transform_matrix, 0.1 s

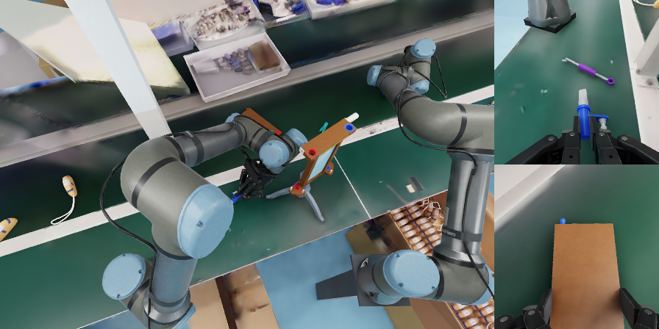R 880 -671 11, 37 -21 -91, -48 -88 1, 80. L 288 80 54, -35 64 -69, 88 48 0, 15. Camera -80 39 1008, 46 1 -89, -1 -100 -2
right matrix: 0.798 -0.479 0.367 0.880 -0.432 -0.878 -0.207 -0.671 0.421 0.006 -0.907 0.011; gripper: 0.080
left matrix: -0.331 0.877 -0.348 0.288 0.601 0.480 0.639 0.080 0.727 0.003 -0.686 0.054; gripper: 0.015

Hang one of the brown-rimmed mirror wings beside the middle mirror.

right matrix: 0.796 -0.478 0.372 0.881 -0.431 -0.878 -0.207 -0.670 0.425 0.004 -0.905 0.020; gripper: 0.040
left matrix: -0.331 0.877 -0.347 0.288 0.601 0.480 0.639 0.080 0.727 0.003 -0.686 0.054; gripper: 0.000
